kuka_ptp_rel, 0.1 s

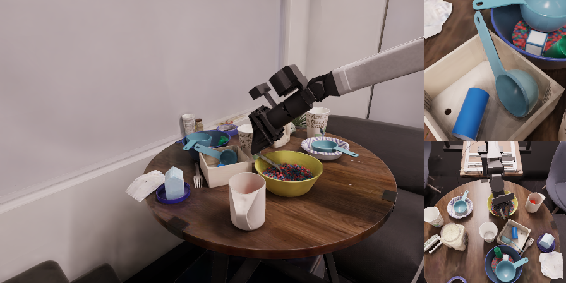R joints 5 134 112 -16 -13 -5, 609 85 88, 74 28 -61, 30 -95 -7, 32. Camera 214 619 391, 68 -63 -38, -70 -71 -8

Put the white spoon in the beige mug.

PTP_REL {A1 -0.06, A2 0.09, A3 -0.08, A4 0.11, A5 -0.05, A6 -0.04}
GRIP(33.7)
